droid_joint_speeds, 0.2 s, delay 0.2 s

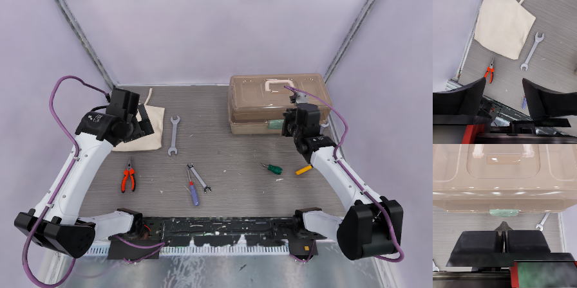R joints 7 70 48 -9 6 3, 368 -271 178, 86 2 -51, 3 -100 0, 0. L joints -16 72 79 -64 -28 -31, 282 294 248, 58 31 -75, 42 -91 -5, 90. Camera -112 -5 864, 49 1 -87, 0 -100 -1

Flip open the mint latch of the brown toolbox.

[-0.01, -0.01, -0.02, 0.03, -0.01, 0.00, 1.00, 0.00, 0.00, 0.00, 0.00, 0.00, 0.00, 0.00]
